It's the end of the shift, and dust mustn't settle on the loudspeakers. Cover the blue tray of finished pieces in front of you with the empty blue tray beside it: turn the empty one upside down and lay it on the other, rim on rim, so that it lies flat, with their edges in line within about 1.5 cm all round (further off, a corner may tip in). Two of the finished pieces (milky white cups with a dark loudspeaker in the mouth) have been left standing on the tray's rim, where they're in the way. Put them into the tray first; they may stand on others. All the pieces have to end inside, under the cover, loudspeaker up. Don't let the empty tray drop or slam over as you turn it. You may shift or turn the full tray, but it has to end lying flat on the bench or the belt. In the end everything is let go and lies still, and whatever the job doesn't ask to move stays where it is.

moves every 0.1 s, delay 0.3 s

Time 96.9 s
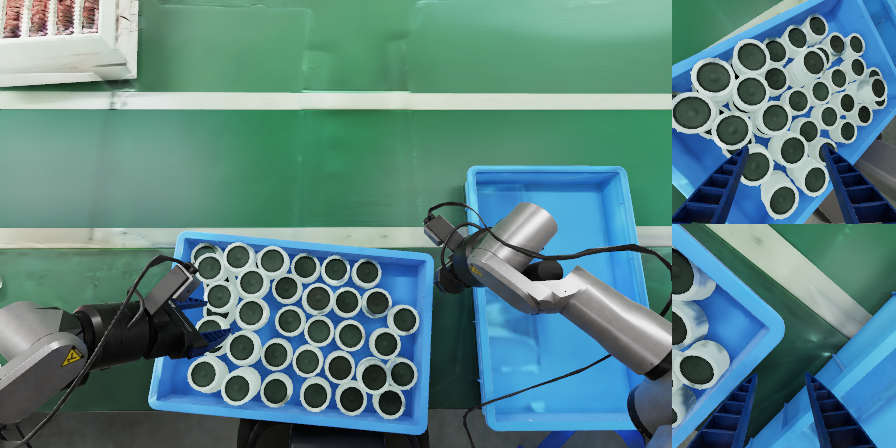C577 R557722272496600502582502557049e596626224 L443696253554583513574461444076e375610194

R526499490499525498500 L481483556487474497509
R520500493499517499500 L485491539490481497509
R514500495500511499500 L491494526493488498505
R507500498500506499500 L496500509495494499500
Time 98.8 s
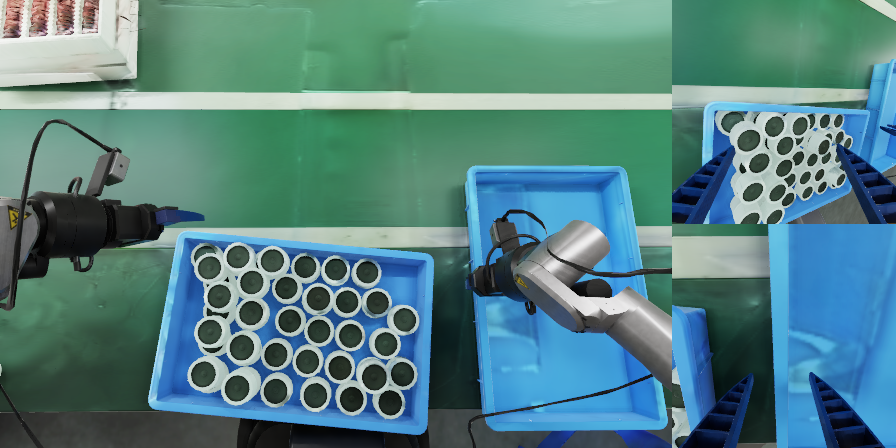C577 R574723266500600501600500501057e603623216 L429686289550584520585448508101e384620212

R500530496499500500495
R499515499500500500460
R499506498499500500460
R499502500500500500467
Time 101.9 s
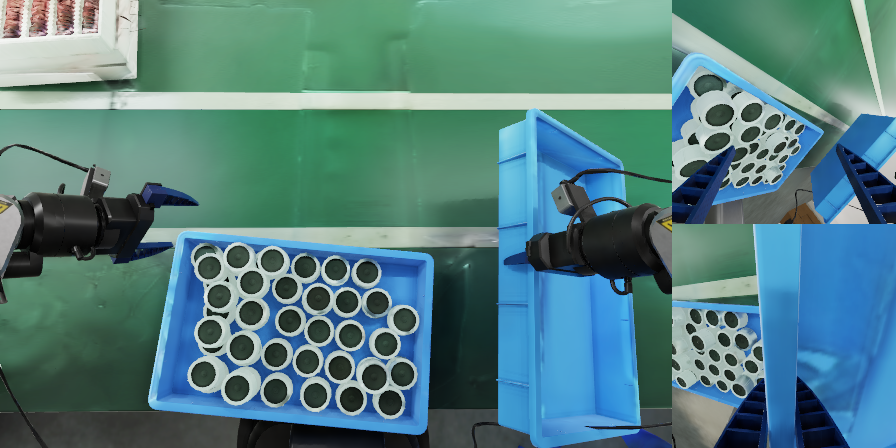C577 R572679272462592503592538492019e610607208 L430686289562577518555442560101e385623213

R487433523509517522490 L499501502490485492500
R484442521510517522490 L500501502491486493500
R483448519511517521490 L499501501491487494500
R481459516512518519490 L499500501493489494500
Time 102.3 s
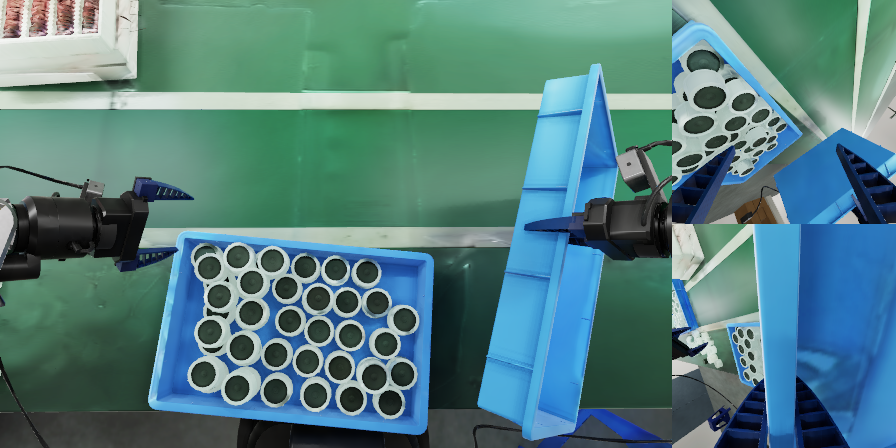C577 R567651281438575521572566479019e612602203 L430686290566572520534447578101e385624212

R480465513512518517490 L499500501494491495500
R478476510512518516490 L500500500495494497500e498492499
R476482507512516514490 L500499501497495498500e499490500
R486496502506512508490 L498500501
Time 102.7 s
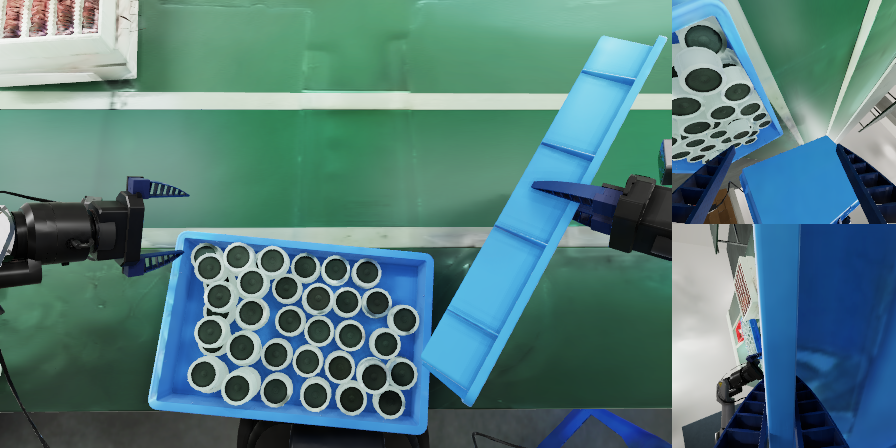C577 R559630291428544553539589478018e615594190 L430687290569569523513456589101e384624211

R486496501506508507490
R487496503507509506490 L500498502
R484492501506508506490 L500498502
R484491499506506506490 L500499501
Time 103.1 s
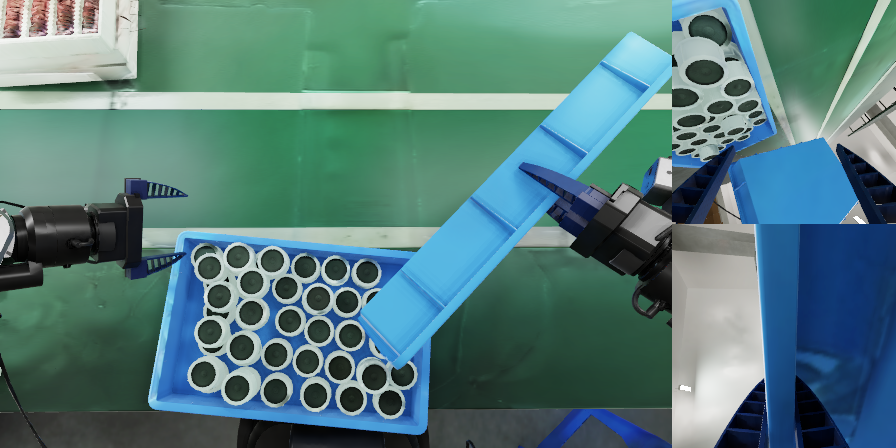C577 R552625293433526570522596484018e615587182 L430687290569568524509459591101e383622210

R486493500505505505490 L499499501e501491503
R477495500509512507490 Le501490503
R466494500514518510490
R455493498520526512490e503564551
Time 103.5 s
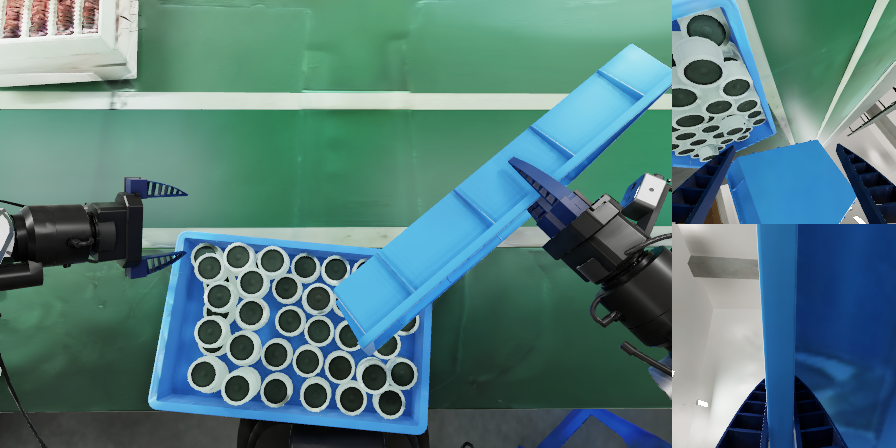C577 R548624295442515580513599490017e615587182 L431687290569568524509458591101e383622211

R451502497521534511490e491604578
R449520493520543510490e463648598
R447535488518549508490e423682601
R442560477514551507490e386697581 Le501492503
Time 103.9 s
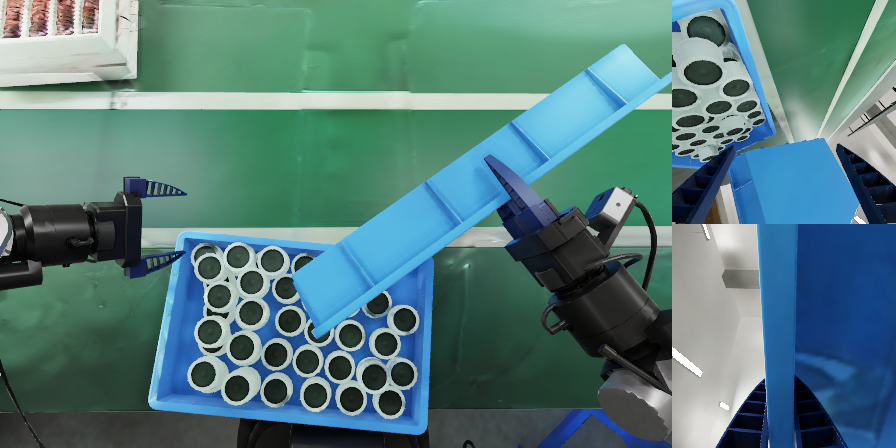C577 R538619294446495584501600506017e615596188 L430686290569568525509458591101e383620211

R434579464510549507490e355696544 Le501491503
R434592453506540506490e356667503
R439594445506531505490e368631468
R453583449503520503490e401587452
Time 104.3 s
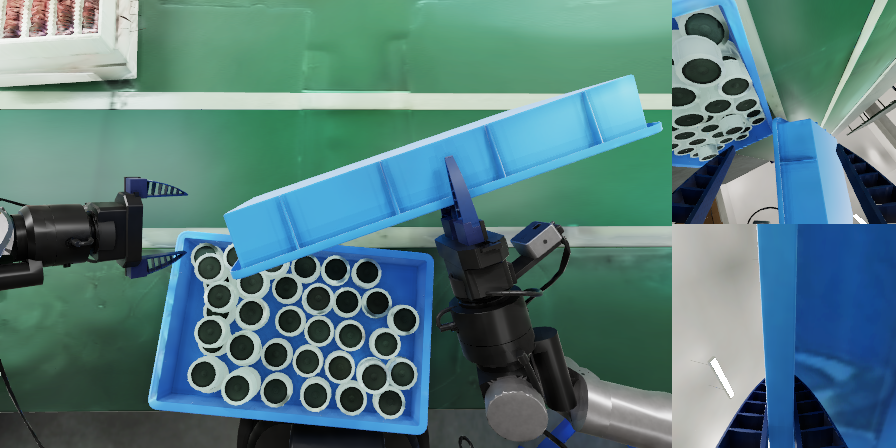C577 R525621293476465591496594535017e605631206 L430686290569568525509458591101e383619211

R469566463501509501490e441547453
R491536484501503501490
R501516494
R501505495e493508482
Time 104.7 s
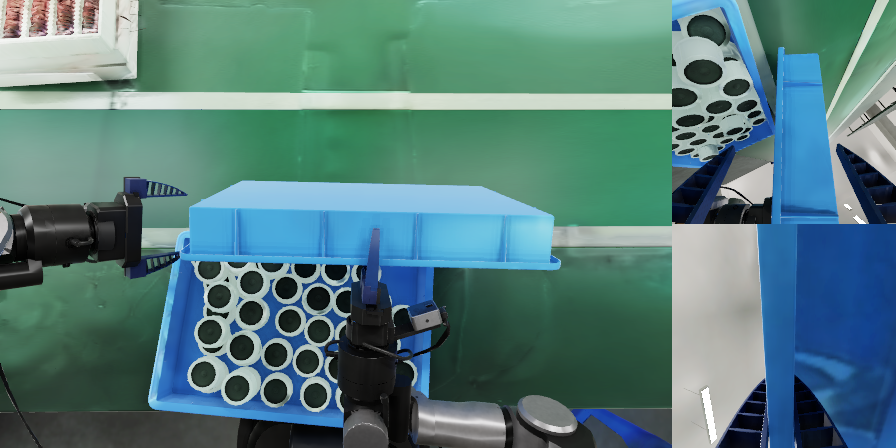C577 R507654277507459591503591541017e569672200 L430687290569568524509459591101e384618212

R499504496e493509477 Le502493503
R502502499 Le502493503
hold
hold
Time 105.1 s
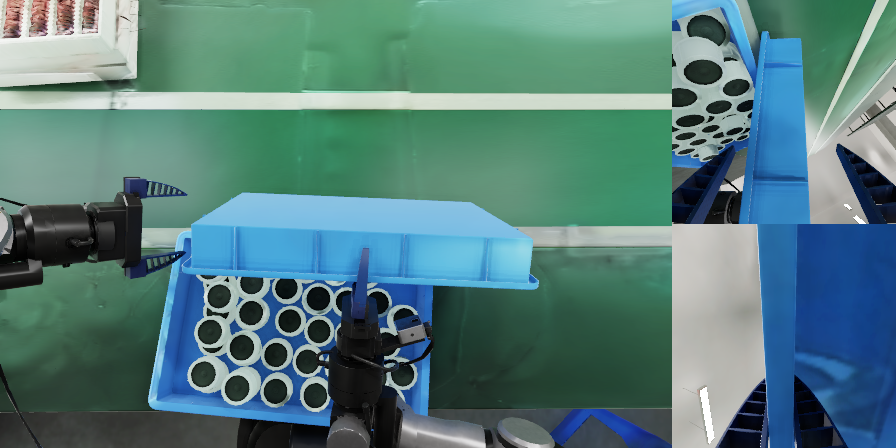C577 R507660275507458590504591542017e565676193 L430686290569568525509458591101e384618212

hold
hold
hold
hold
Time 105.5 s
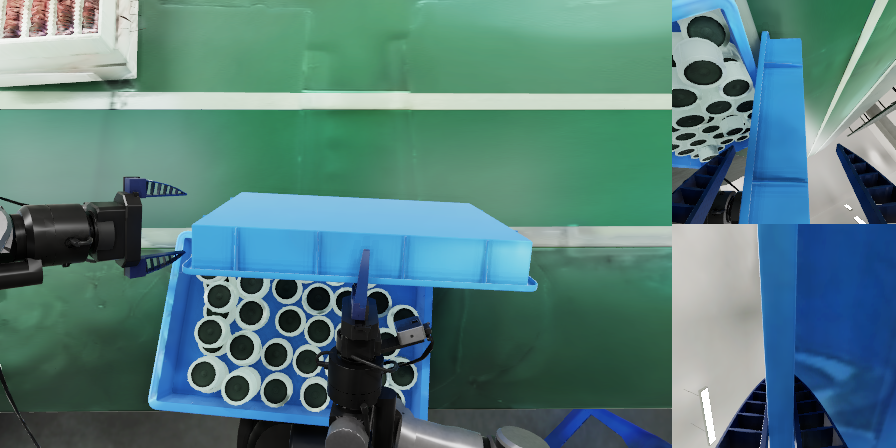C577 R507660275508458590504591542017e564677190 L430686290569568525509458591101e384616212

hold
L505506500501499500500
L509512500
L520525499500498499500
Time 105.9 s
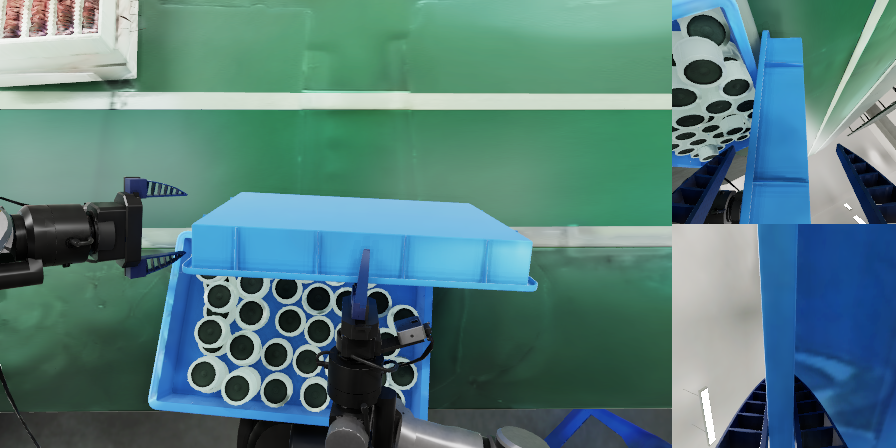C577 R507660275508458590504591542017e564677190 L430686290569568525509459591101e384616212

L528534502501497499500
L532534502
L528529506
L520520506
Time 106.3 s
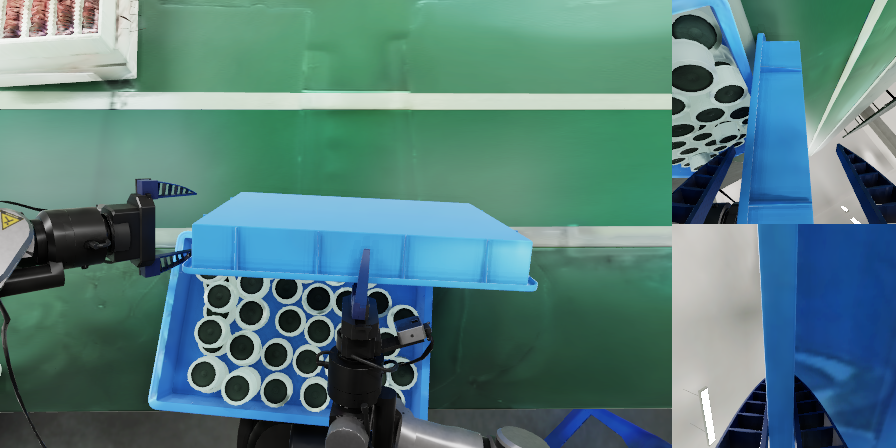C577 R507660275508458590504591542017e564677190 L435693292568567529505456590101e385619213

L513514504
L506507502499500500460e505499506
L503504500499500500460e503495505
L500501500500500500460
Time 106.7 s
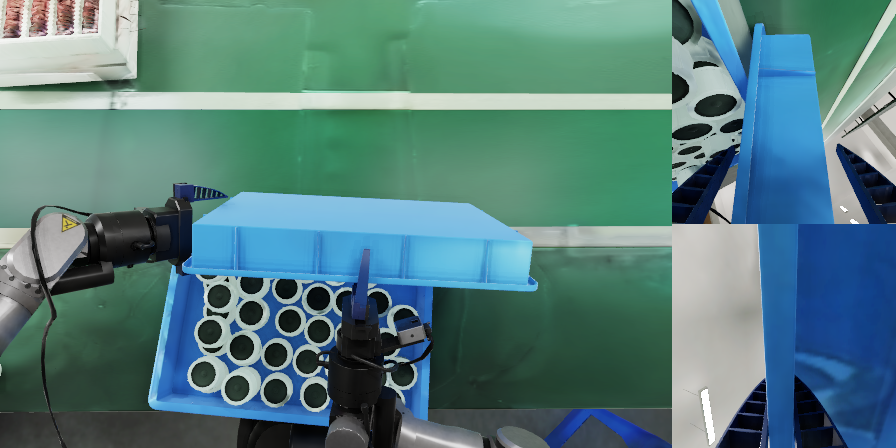C577 R507660275508458590504591542017e564677190 L445702294569567529505456590101e388625217

L500501499500500500460
L500501499500500500460
L500501499500500500460
R500500499500500500540
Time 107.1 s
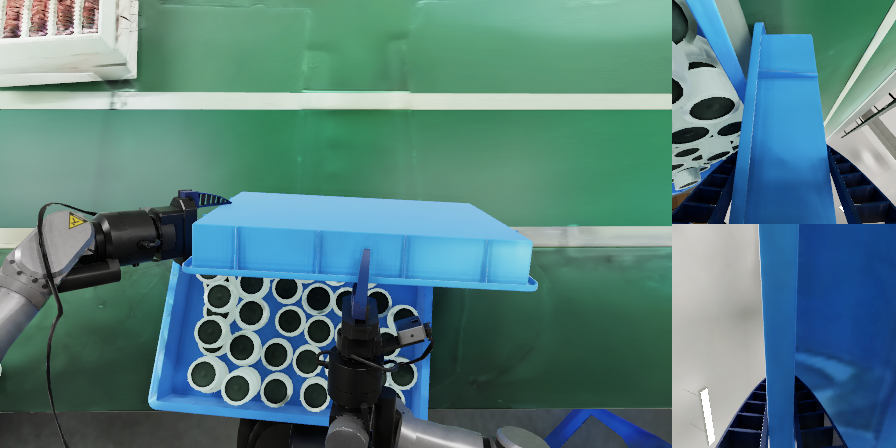C577 R507660275508458590504591542017e564677190 L446704295569567529505456590076e390624219

R500500499500500500540
R507504496499498499534e508503481
R515506491499496498515e519501472
R535514483498494497500
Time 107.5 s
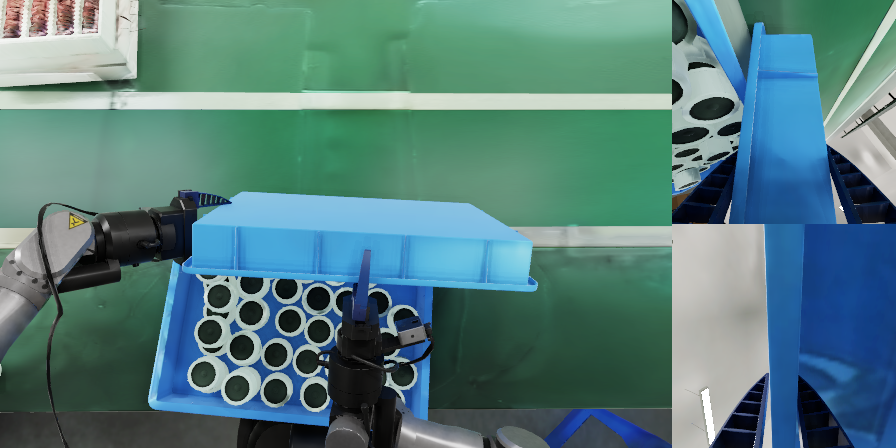C577 R507659275508457590504590543034e565677189 L446704295569567529505456590076e390624219

R545515476498491495500
R554519469498488493500e569468463
R558520465498486493500e566458460
R566523468494488493500
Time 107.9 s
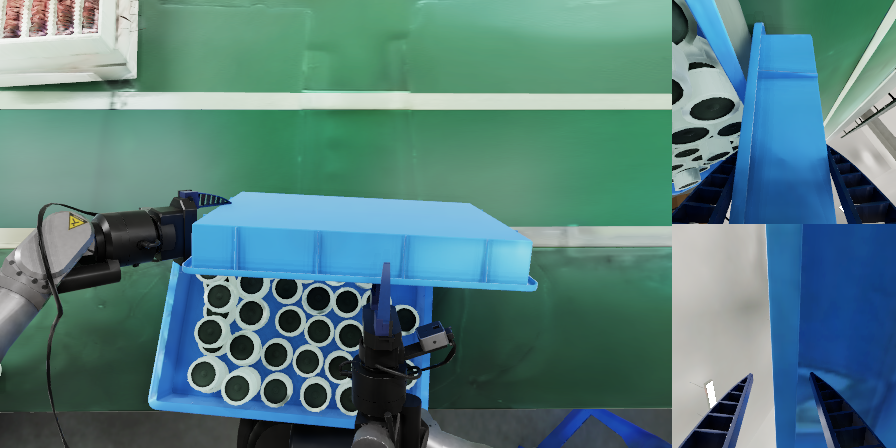C577 R517661270501456590504590544058e576675181 L446704295569567529504456590076e390624219

R566521471491488494500
R567519477482487498514e551425482
R569521482474487500514e543414487
R569518488470489502522
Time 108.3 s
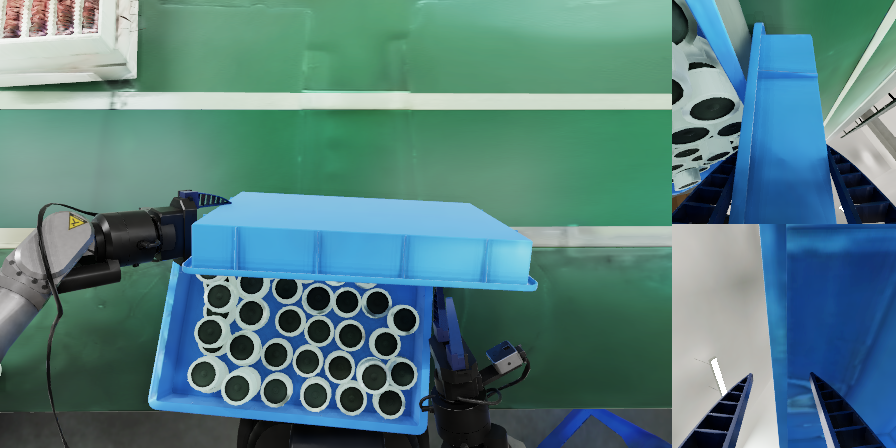C577 R541668258480460590502591541058e603656170 L446704295569567529504456590076e390624219

R566518492467490502515
R556516499466490502518
R550517504466490502512
R537516517466490502512
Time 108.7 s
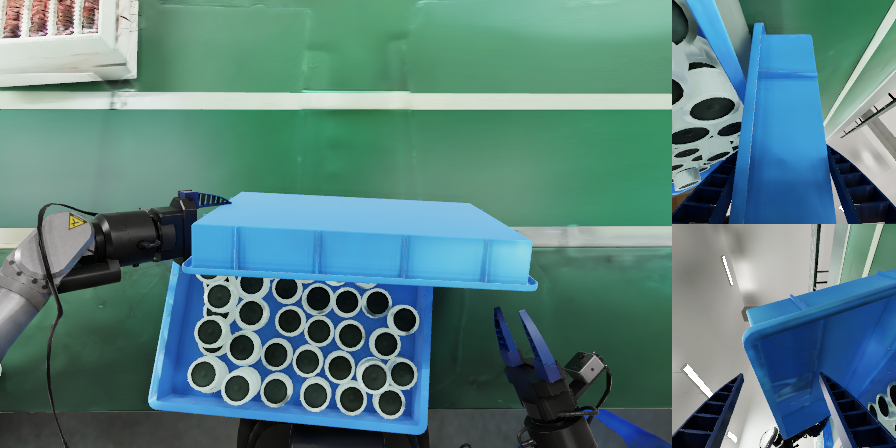C577 R568675252464493593492600504080e618623169 L446704295569567529504456590076e390624219

R524513523471490502507
R515504522482494500500
R507505523485495500500
R502506524485496501500
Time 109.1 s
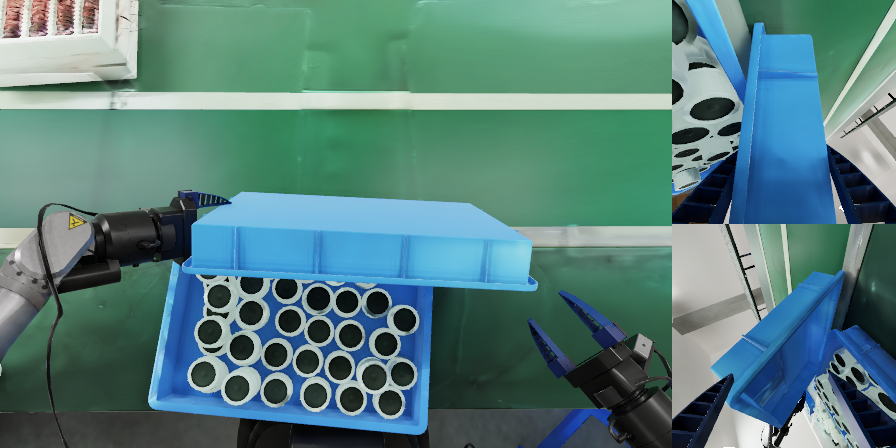C577 R584682255449534579488588455098e618597178 L446704295569567529504456590076e390624219

R499502528488495502500
R499504527487496502500
R503502522492499500500
R499499525493498501500
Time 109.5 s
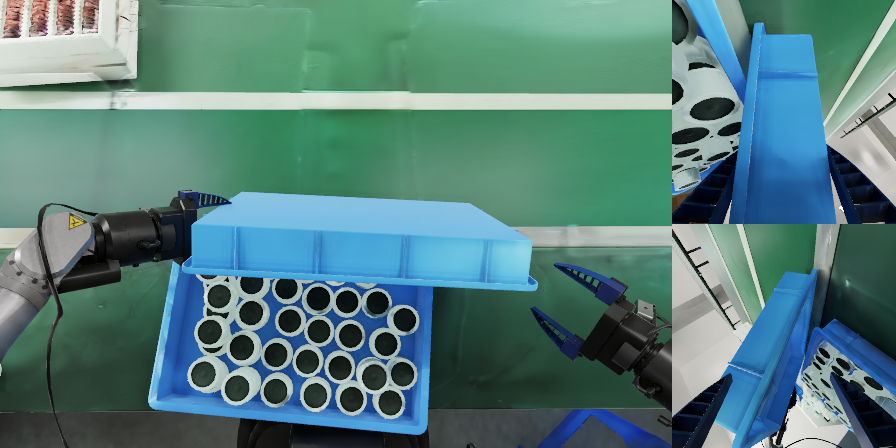C577 R586685263442551563492574433100e618596181 L446704295569567529504456590076e390624219

R497505520489498502500
R493503533486496503500
R495503524489497502500
R494498525494498501500
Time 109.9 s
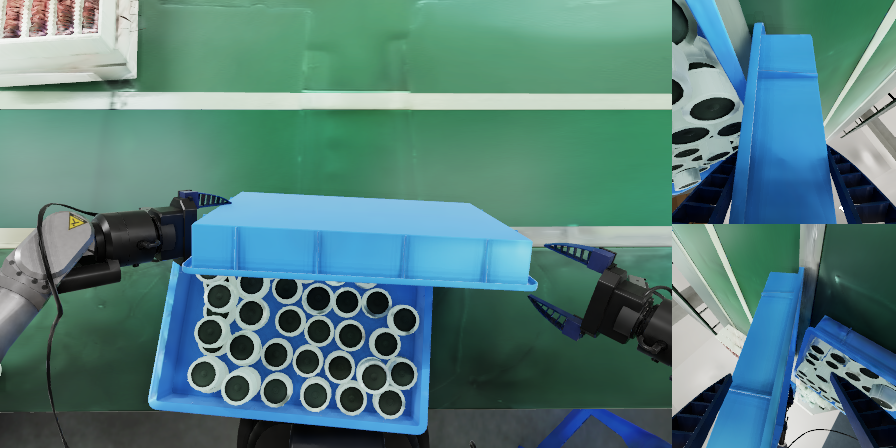C577 R585687271438560551494561421100e619605185 L446704295569567529504456590076e390624219

R497504516491498501500
R496502513495499502500
R499500506
R501502499
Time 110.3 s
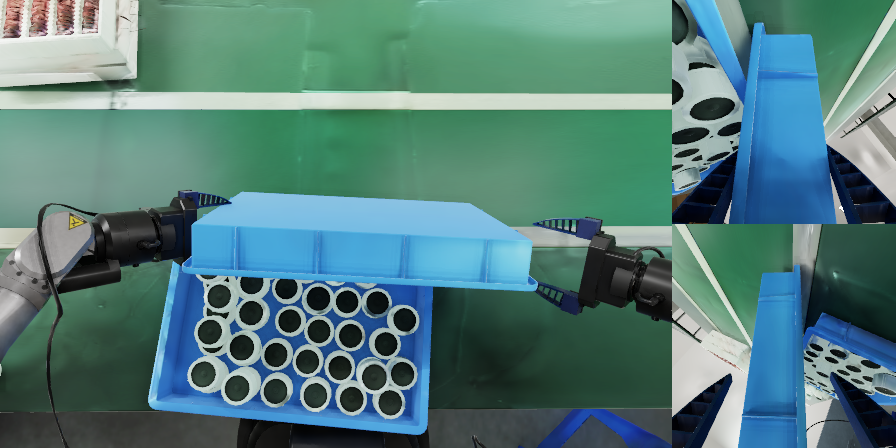C577 R583688279435566538496547412100e617614194 L446704295569567529504456590076e390624219

R501502499
R501503499
R500503499
hold
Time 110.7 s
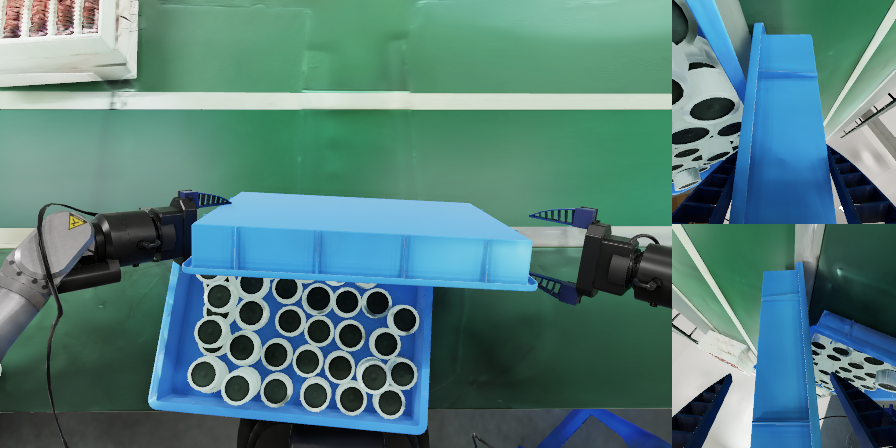C577 R582688282434566536496545411100e615617199 L446704295569567529504456590076e390624219

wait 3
R496504502
R491508505
R481517509
R474523513
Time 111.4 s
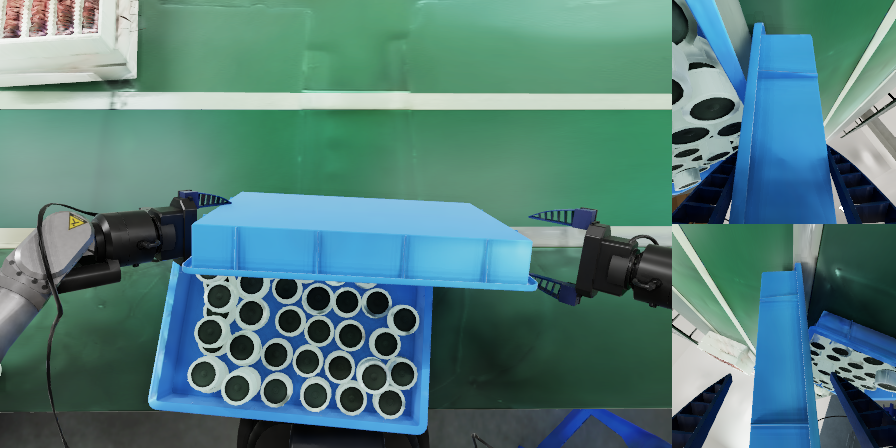C577 R582689282434566536496545411100e615617199 L446704295569567529504456590076e390624219

R472524513
R475522513
R483515510
R488510506
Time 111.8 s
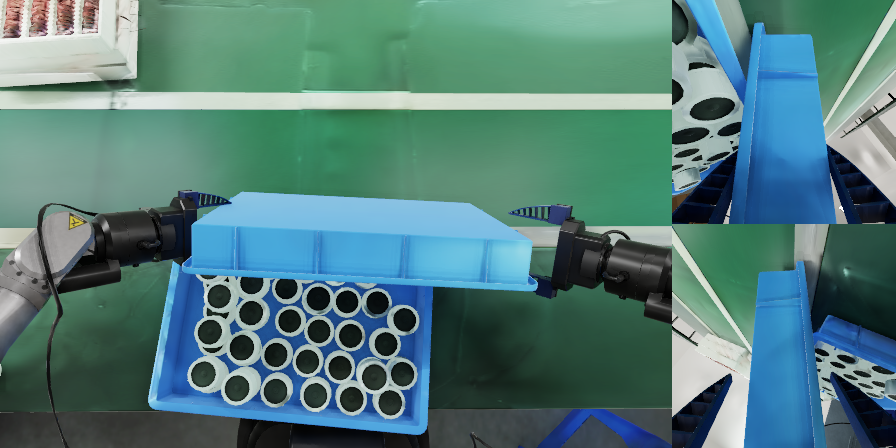C577 R575697286434566536496545411100e613622202 L446704295569567529504456590076e390624219

R495505504500500499460
R498502502500500499460
R500499501500500500460
R500499501500500500460
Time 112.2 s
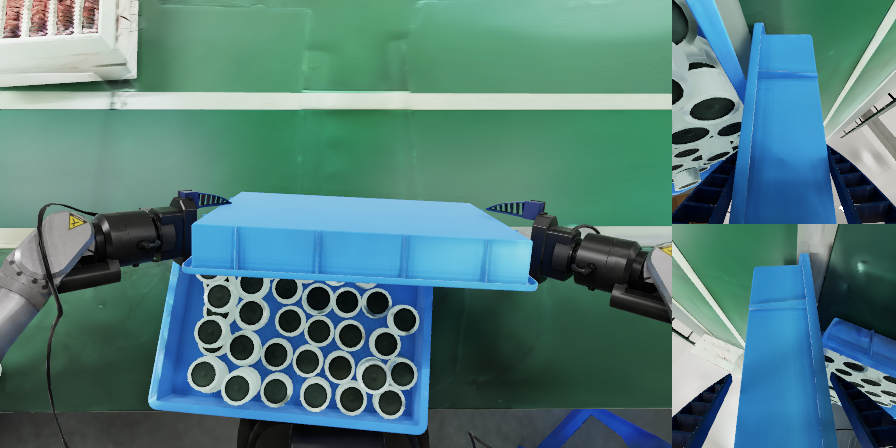C577 R568703289434566536496545411087e610626206 L446704295569567529504456590076e390624219

R500499501500500500460
R500499501500500500460
R500494500501500500490 L500495500
R500490498502500500490 L500490501502501500490
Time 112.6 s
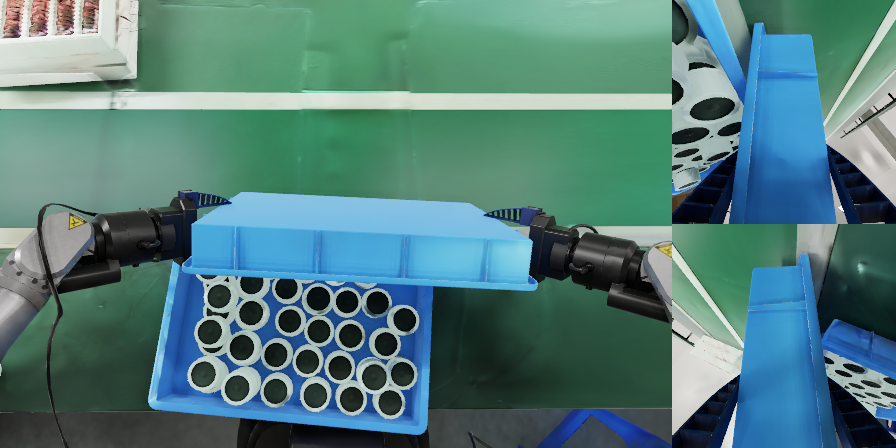C577 R568703289434566536496545411076e610626206 L446704295569567529504456590076e390624218

R499478496505501500490 L500478502505501500490
R499468496508502500490 L500467504508502500490
R494458490513502500490 L495456501513502499490
R488454484517502499490 L489451496517503499490
